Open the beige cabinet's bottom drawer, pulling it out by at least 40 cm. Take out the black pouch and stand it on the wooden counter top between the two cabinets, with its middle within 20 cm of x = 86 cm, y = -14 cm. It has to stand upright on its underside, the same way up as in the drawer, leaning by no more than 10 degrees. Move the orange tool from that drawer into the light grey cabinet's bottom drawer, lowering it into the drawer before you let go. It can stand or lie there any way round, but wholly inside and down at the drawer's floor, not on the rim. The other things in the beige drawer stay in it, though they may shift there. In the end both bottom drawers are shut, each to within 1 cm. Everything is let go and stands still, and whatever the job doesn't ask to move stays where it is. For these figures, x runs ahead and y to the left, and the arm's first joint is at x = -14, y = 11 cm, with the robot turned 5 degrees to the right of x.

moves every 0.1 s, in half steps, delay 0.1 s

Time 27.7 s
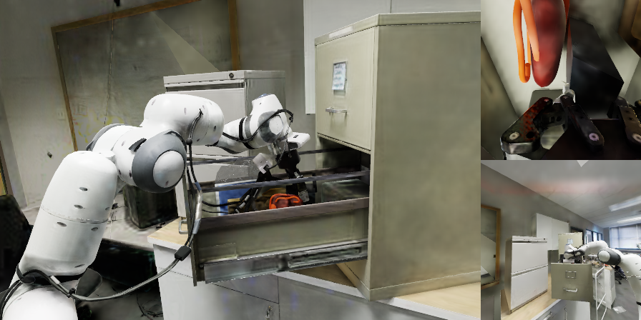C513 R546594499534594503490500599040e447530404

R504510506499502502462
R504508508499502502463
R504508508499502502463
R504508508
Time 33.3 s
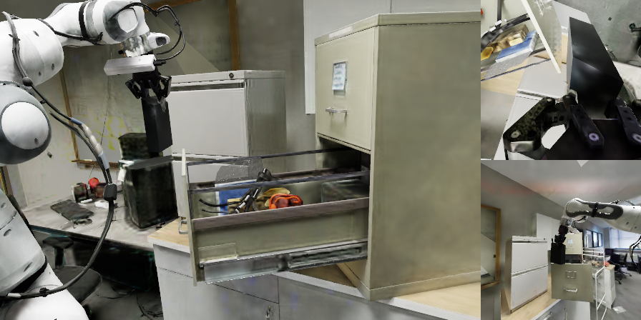C513 R435515500508592539402500520037e398511374

R463484484504490499490
R466484483505490497490
R466484483503490497490
R466484483503492497490
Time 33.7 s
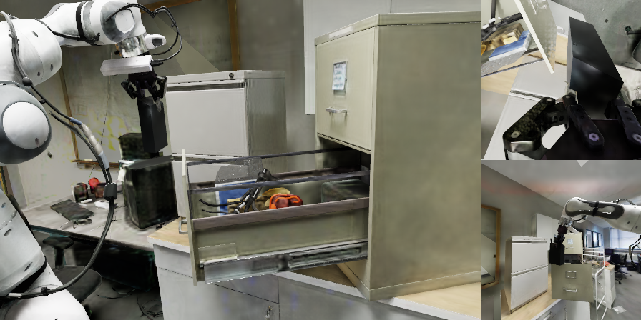C513 R431515500506592539401499517037e398511374

R472484483504494499490
R479482481504494499490
R483482480504496499490
R485482481505496497490
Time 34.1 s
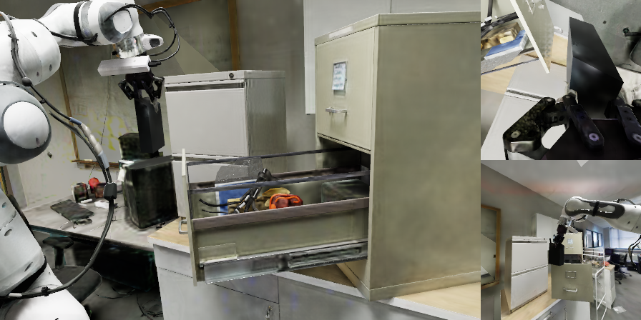C513 R429515501505592539401499515037e398511374

R485482481505496497490
R485482481505496497490
R487484481
R493490483
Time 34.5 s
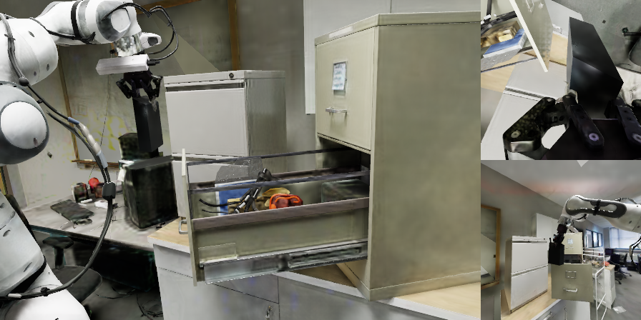C513 R428514500505592540401500513037e397511373

R499498489
R504504495
R506506502
R504504506
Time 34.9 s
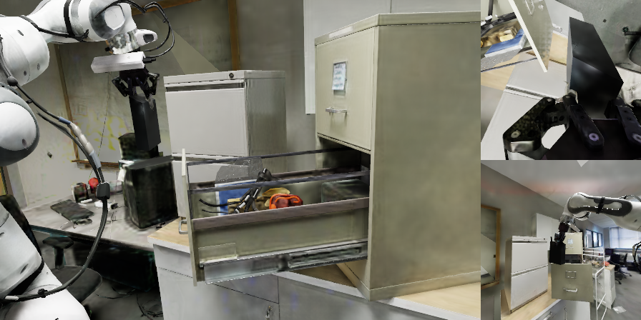C513 R427513497506591540401500513037e395512371

R502500507
R500498506
R500496506
R500496506
R500496506
R500496506
R500496506
R500498506
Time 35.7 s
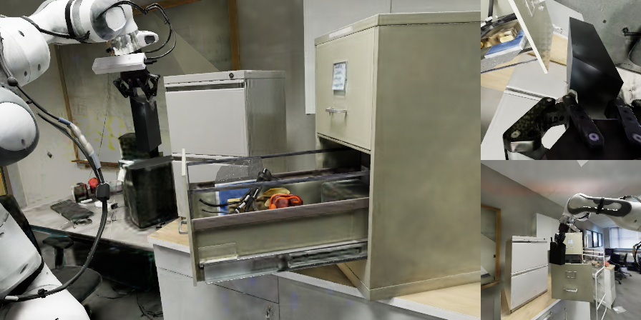C513 R427513498505591540401500513037e395512371

R501498504
R499498504
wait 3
R499528504
R499560504
R499588502
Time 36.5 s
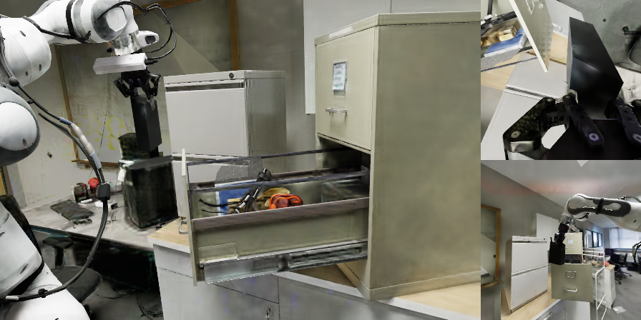C513 R427514499505591541401500513037e395512371

R502580494
R500586485
R500588479
R501598477
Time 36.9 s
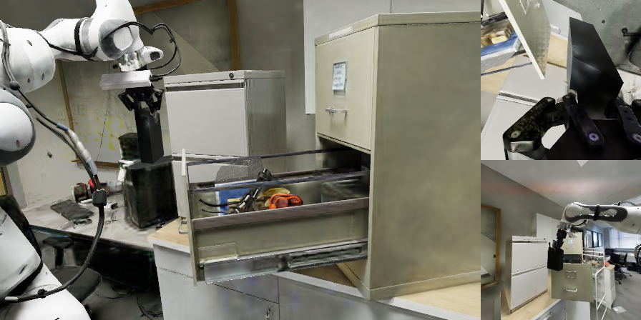C513 R427525502504591540401499512037e394512369

R502578475
R502582473
R503586476
R503598476
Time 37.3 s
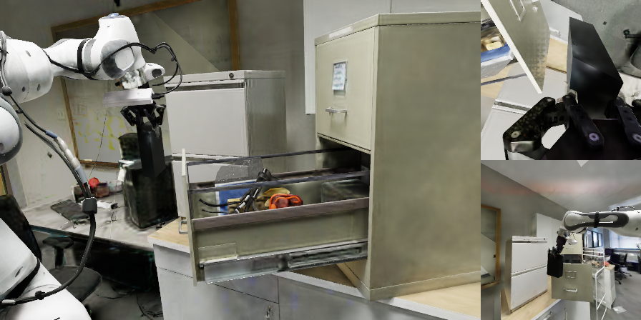C513 R427536502504592540401499512037e391512366

R502580475
R503582476
R503584476
R503594476
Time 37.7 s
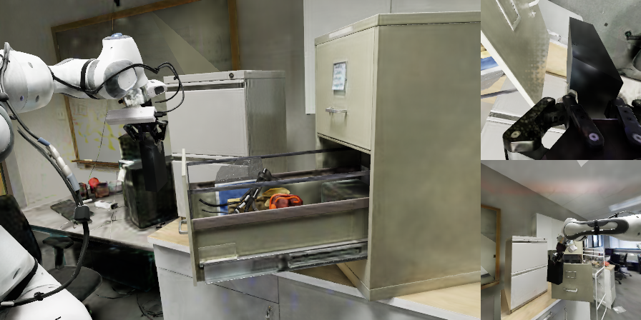C513 R427548503504592540401499513037e390513364

R502576475
R503580476
R503582478
R505594478
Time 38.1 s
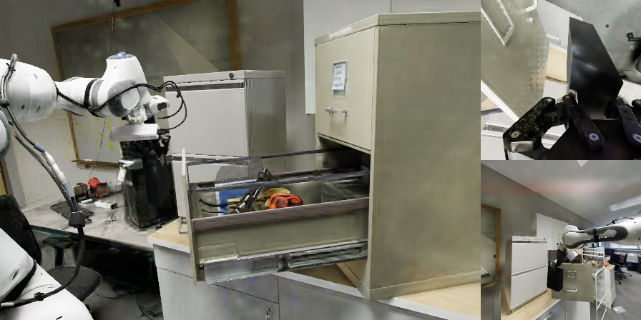C513 R428560503504592540401499513037e389513363

R503574478
R503578478
R502582480
R502594482
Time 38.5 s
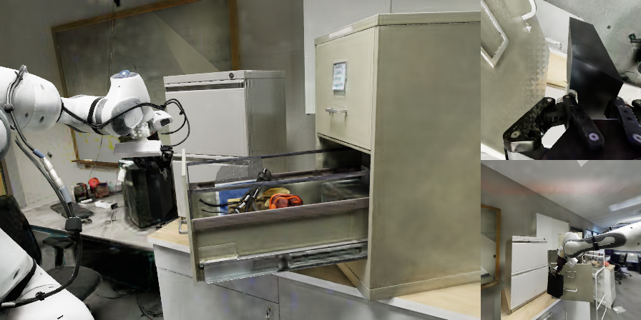C513 R429571503504591540401499513037e389513363

R502576482
R505578485
R510582488
R509572490
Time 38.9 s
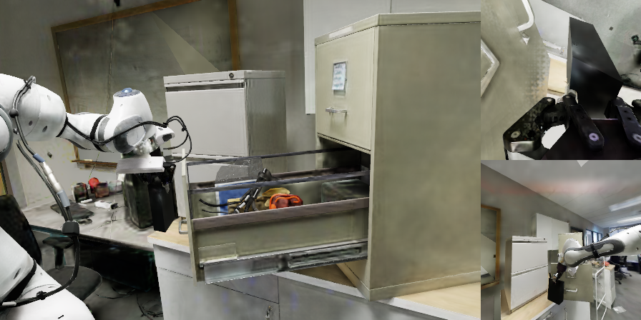C513 R430583503505591541401499513037e390513363

R520554492
R530534493
R539518496
R548510494
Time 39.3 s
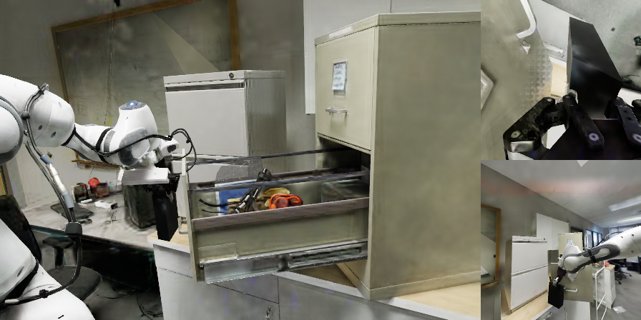C513 R432590503505591541401499513037e392512366

R552508494
R556508497
R576506499
R598508502
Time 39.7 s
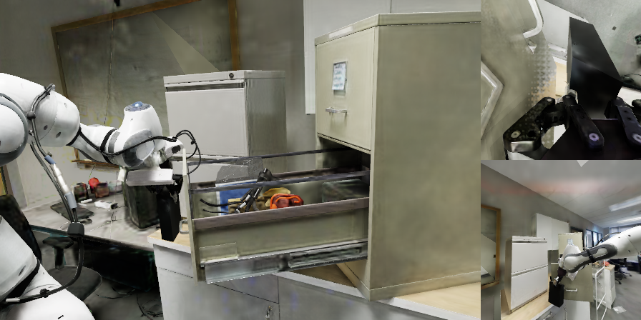C513 R435591504505591541401499514037e393512367

R622508505
R639510506497496495490
R631512504497494495490
R635514503496494494490
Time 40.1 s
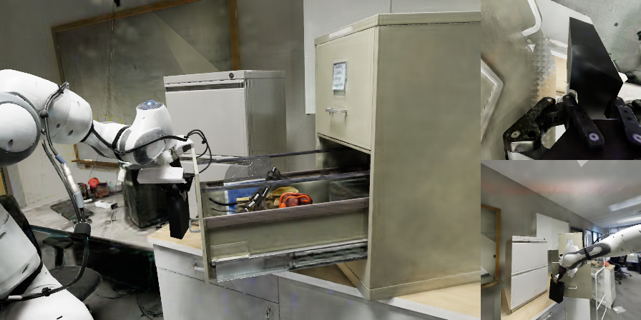C513 R444590506504591542401497516037e397511370

R635514503496494494490
R637512504496494494490
R611512500496494494490
R614512499494492494490
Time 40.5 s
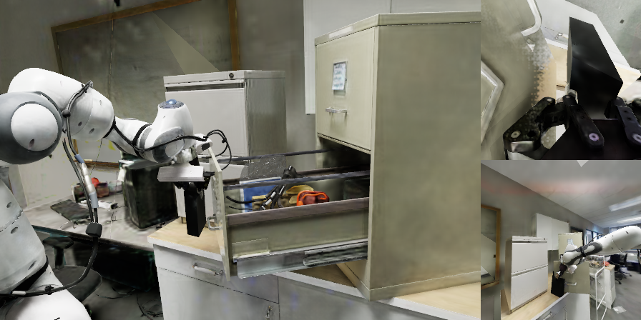C513 R458590508504590542401497516037e403511376

R616512499494492494490
R623512502494494494490
R610512497494492494490
R616510499493494496490
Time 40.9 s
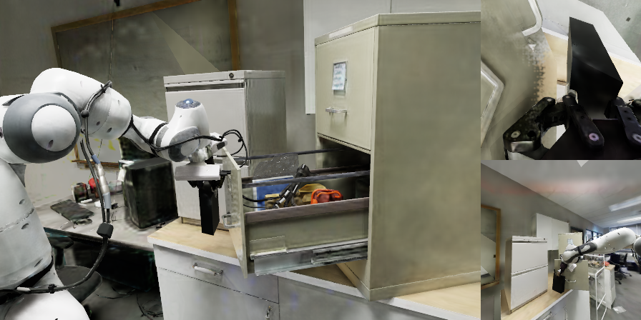C513 R469590510505590543401498516037e408512381

R622510499493494496490
R628510501493494496490
R614510499493494496490
R618510500493494496490
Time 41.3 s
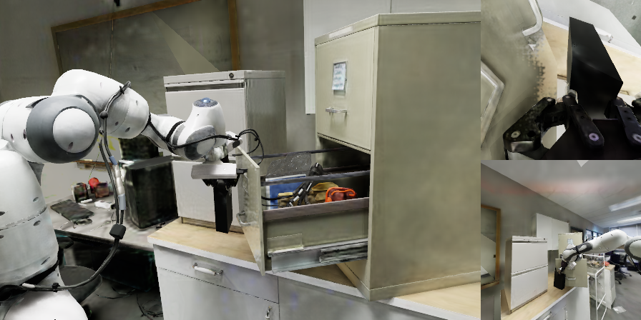C513 R481590512505590543401498516037e414513386

R622510499493494496490
R626510500493494496490
R612510498493494496490
R616510499493494496490
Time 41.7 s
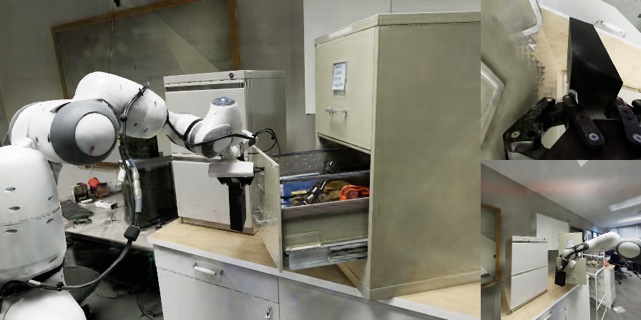C513 R494591514505590543401498516037e421515391

R620510499493494496490
R626510500492494498490
R612510498493494496490
R618510500493494496490
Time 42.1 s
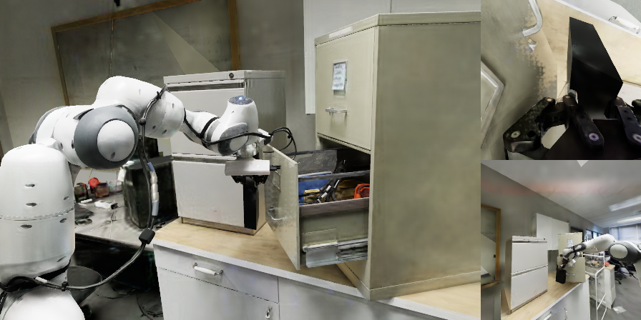C513 R506591516505590543401498516037e428518396

R622510499493494496490
R626508500495494496490
R612508498495494496490
R618510500495494496490
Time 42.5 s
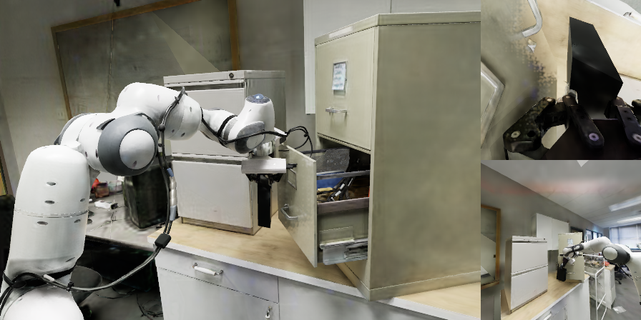C513 R518591518505590543401497516037e436523401

R620510499493494496490
R626510500493494496490
R612510498494492494490
R618508500496492494490
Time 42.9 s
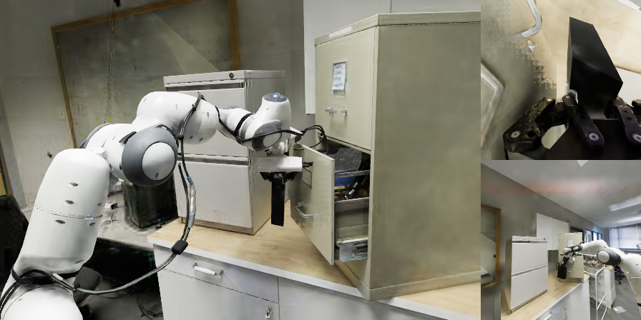C513 R530591520504591542401497516037e444530406

R621508501496492494490
R606508498496494494490
R598510496494492494490
R586510494494492494490
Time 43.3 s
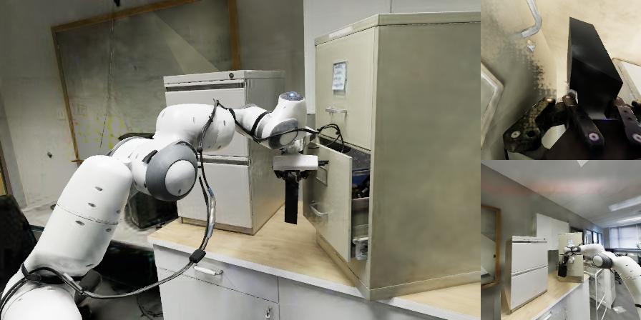C513 R542591522504590542401497516037e452539411

R545514496496494494490
R515518499496494494490
R490520499496494494490
R486514498496494494490
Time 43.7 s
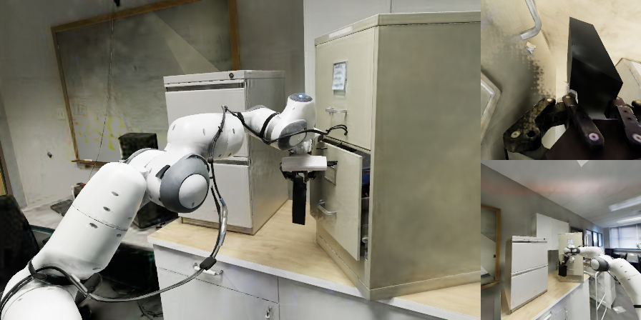C513 R547593523504591542401497515037e457545414

R480512498496496494490
R475510494495498496490
R471508493494498498490
R468506490494498498490
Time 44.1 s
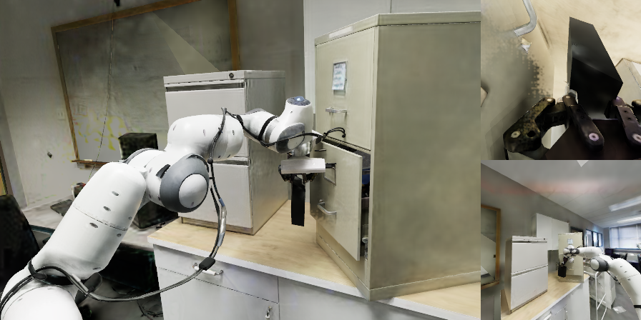C513 R546595525504590543401498514037e456545415

R466502487494500498490
R465500485494500498490
R463500484494500498490
R466498483
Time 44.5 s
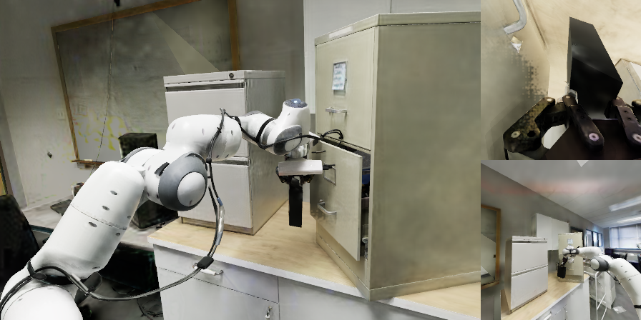C513 R544596527504590542401499513037e455545415

R471496480
R477496480
R479494479
R481496479
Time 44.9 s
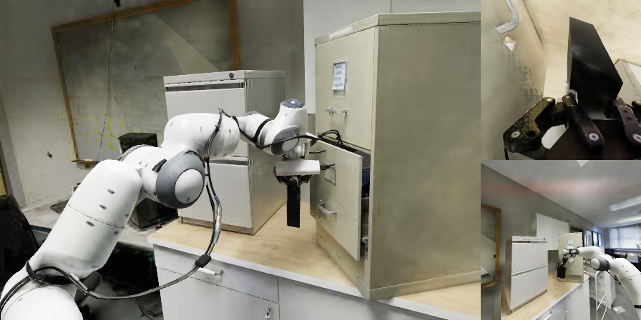C513 R542596527504591542401499512037e454543414

R483496480
R483498480
R484506484
R489512488
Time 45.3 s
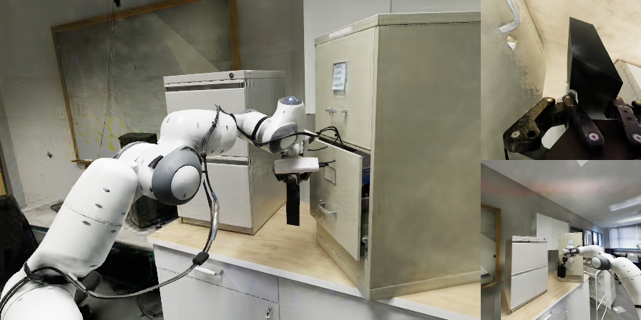C513 R541594526506591542401500512037e453541413

R494516494
R498514499
R501508503
R503500503
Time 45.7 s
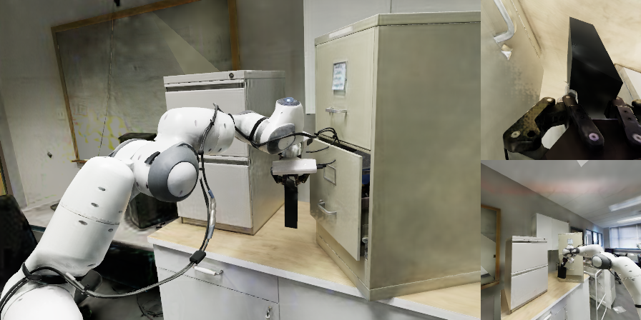C513 R539596524505592540401500513037e452539412

R505496504
R505496504
R503496503
R503496503
R503496503
R503496503
R503498503
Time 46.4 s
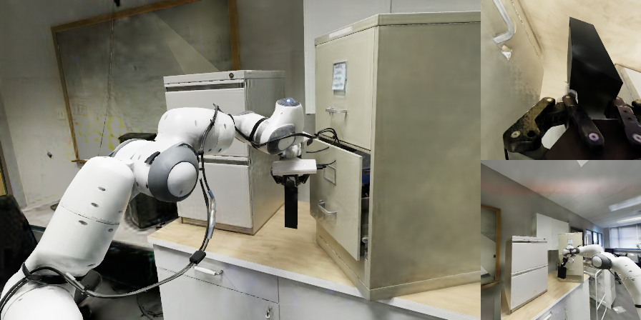C513 R539596524505591540401500513037e452539412

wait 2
R501504503
R501504503
R493522523502516501490
R485540546503532499490
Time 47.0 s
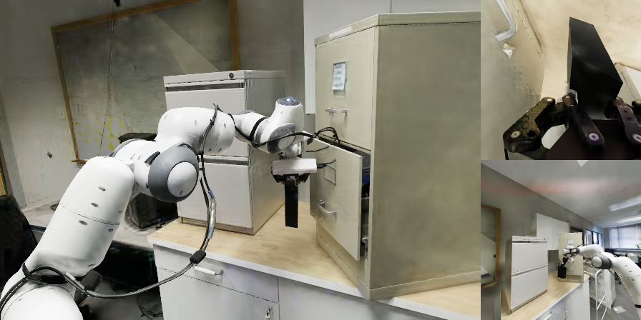C513 R540595524506591540401500514037e451539413

R479556567503546497490
R472566575504550495490
R471568572504554495490
R475566565504554495490
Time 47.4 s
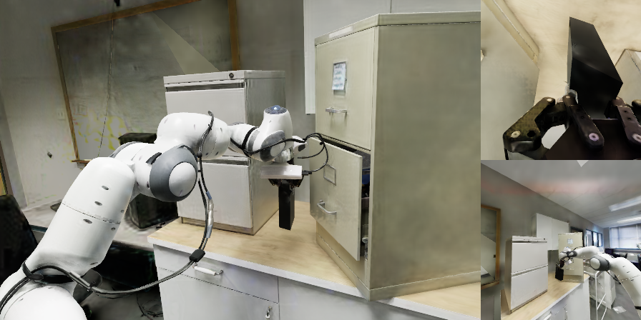C513 R537602534514591540406499535037e449542418

R483562560504554495490
R488560557506554496490
R501562551504542495490
R514564549504532493490
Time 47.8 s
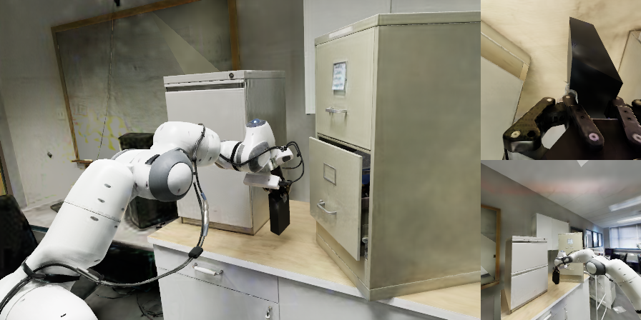C513 R531613545525590536419499559037e445546425

R530564539504518493490
R536560531502510494490
R535546522502504494490
R529536515502502494490
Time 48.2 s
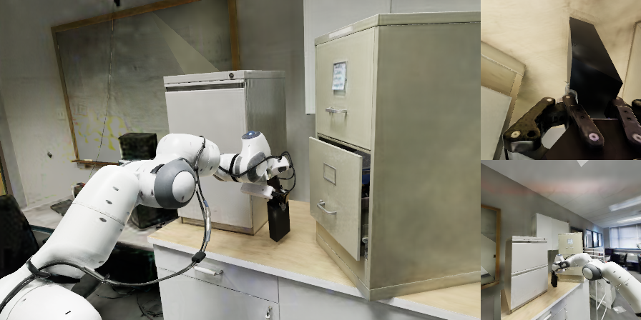C513 R532623550529590534426499567037e445553431

R522528511
R515518507
R517516507
R520518509
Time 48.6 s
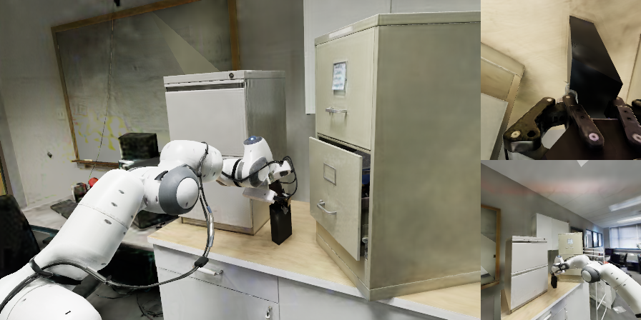C513 R534626551530589534426499567037e446558433

R522522511
R524522512
R524524512
R522526511
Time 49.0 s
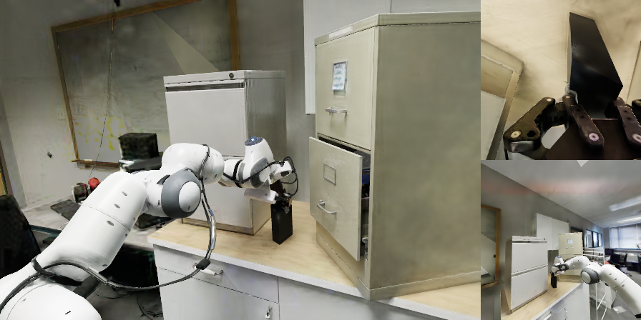C513 R536627553531588535426499567037e447561433

R518524508
R516524503
R511522499
R508520496
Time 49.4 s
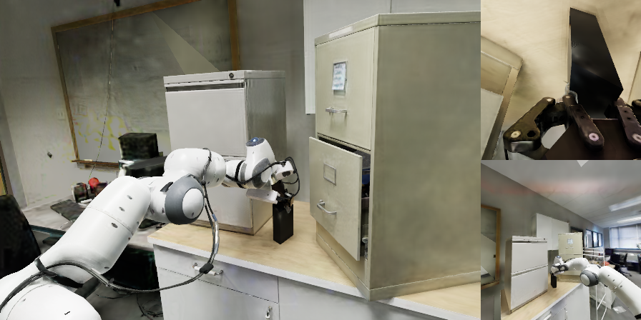C513 R537627555531588536426499567037e448565435

R506520494
R504520493
R504520493
R502518492
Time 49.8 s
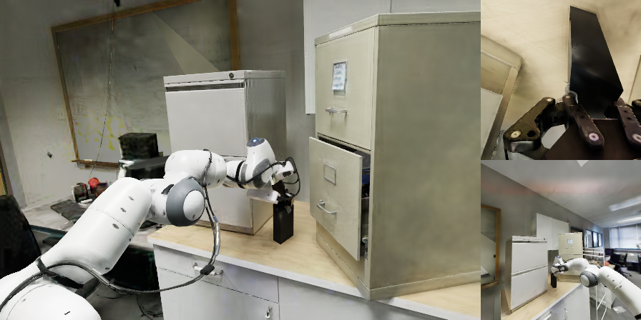C513 R538628556531588536426499567037e449566435

R502518492
R502518492
R502518492
R502518492
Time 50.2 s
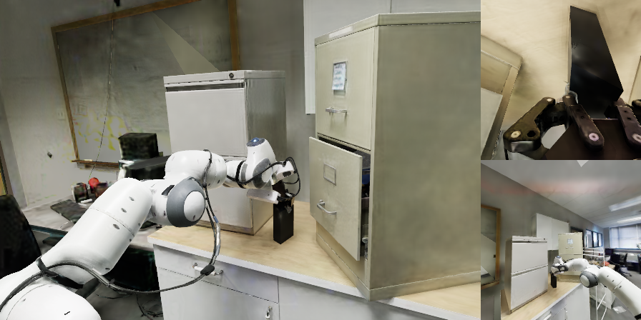C513 R538628556531588535426499567037e449567435

R502518492
R502518492
R502518492497500501534
R501518492497500501534
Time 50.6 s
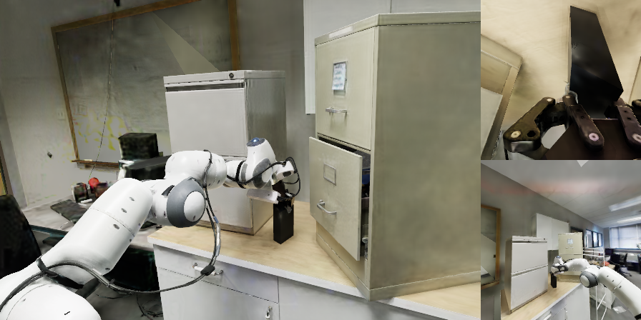C513 R538628556531588535426499567037e449567435

R501518492497500501534
R500512494497500501527
R499496497500500500519
R497482503503500499510
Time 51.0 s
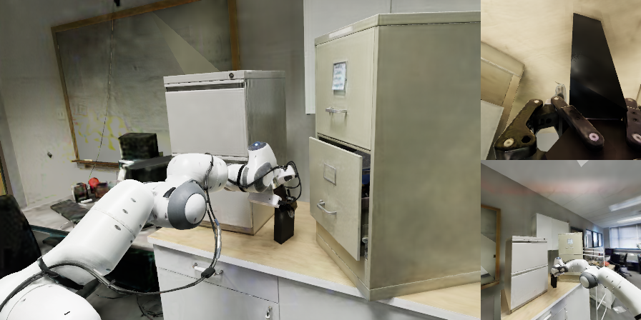C513 R539632554531589533426500568064e449568435

R494478504
R494480504
R492484504
R493490502
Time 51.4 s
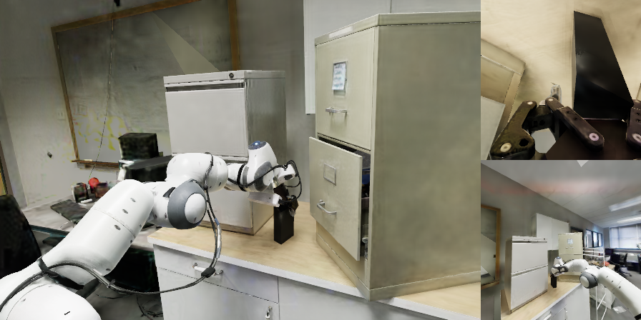C513 R539631554531589534426500568071e449568435

R494498500
R494504498
R497506497
R499504497
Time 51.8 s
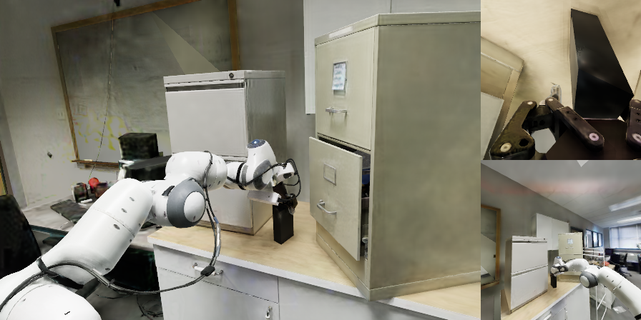C513 R538630555531588534426500568071e449567435

R485460482
R470416467
R452388447496498499500
R437376429494496498500
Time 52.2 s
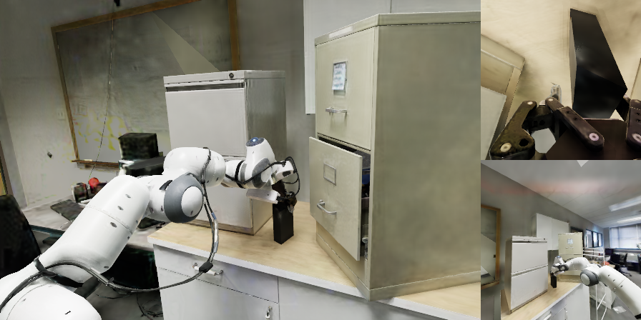C513 R537625554532588535426500568071e447561433

R428402416492494493500
R426432409488490490500
R424458409485488487500
R443482429489490488500
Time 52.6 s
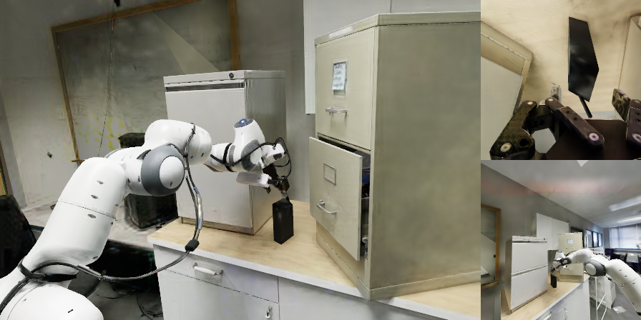C513 R529608545533588535425503566071e440542425

R445484434490490486500
R446478432490490484500
R444472432489488482500
R450464425486484477500
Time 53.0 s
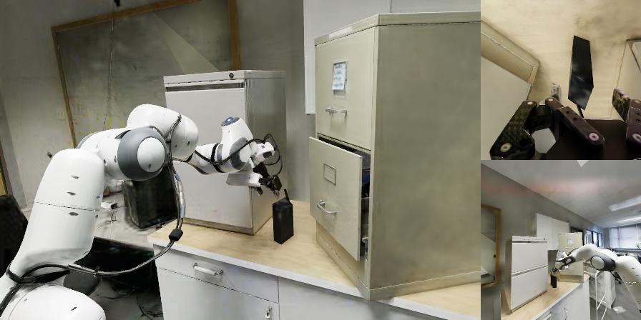C513 R521606535537587532422510562071e432531417

R459460420484480472500
R483462421482476465495
R505468426481474462495
R519472433479472460494
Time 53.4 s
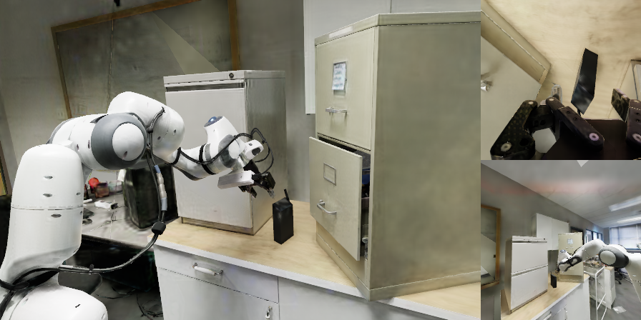C513 R517601523546584528419526553068e426522407

R528476440478470457500
R530474445478468457500
R532472447478468457500
R533468450478470457495
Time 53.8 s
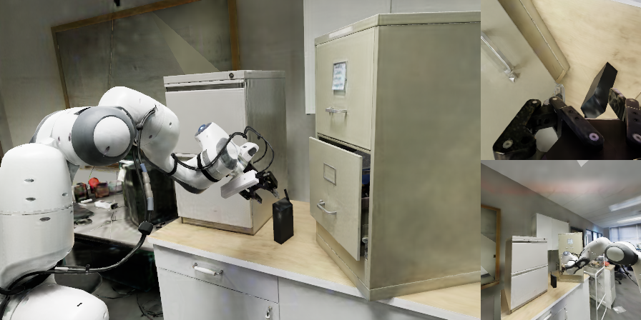C513 R521600511558577526420548537063e424518400

R533464450478470457495
R532462452478470457494
R534460452478470457500
R536460453479470455500
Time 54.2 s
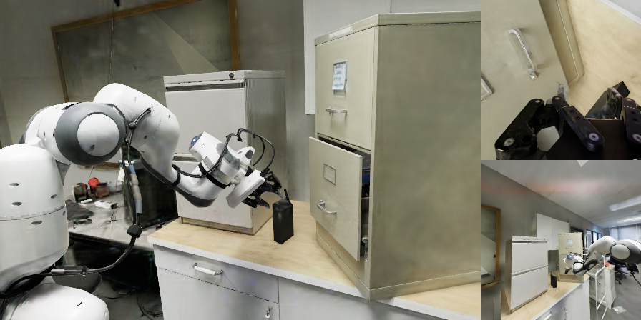C513 R526598501568568527427566518057e423516393

R538458453479470455500
R532462472485478468500
R533460477486480470495
R533458481487480469495
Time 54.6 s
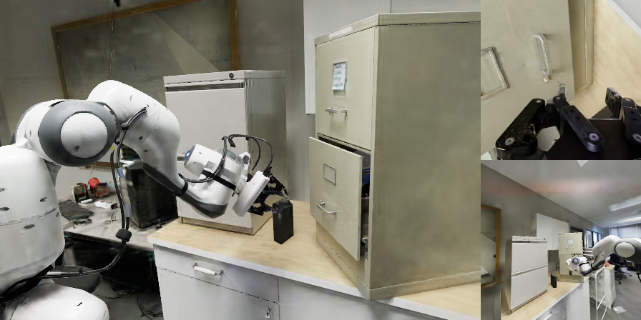C513 R529597491575559530438579501056e422514388

R538458481489482469500
R533462489493486475500
R534460492493488477500
R533460496492490479500
